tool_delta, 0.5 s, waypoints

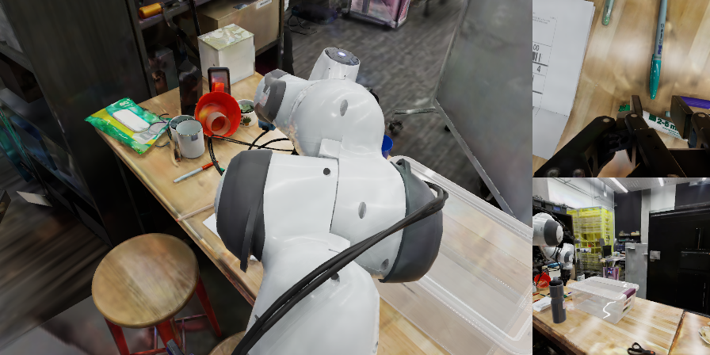R 70 710 735, -21 97 12, 50 1 87, 33. Camera 807, 0 71 70, 100 0 0

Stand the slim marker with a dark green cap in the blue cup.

R503519525498498508499
